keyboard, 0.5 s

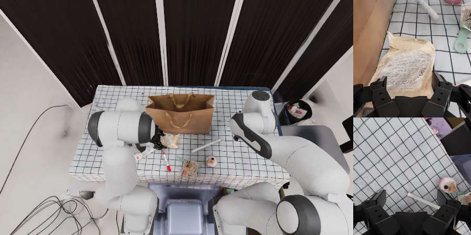R 340 942 441, 2 100 -6, -64 -3 -76, 85. L -87 1161 488, 70 71 1, 1 0 -100, 68. Camera 1182, -1 86 50, 100 1 0

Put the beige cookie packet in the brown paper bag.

L> d1 r95 s11 i4 e3 j3 x40
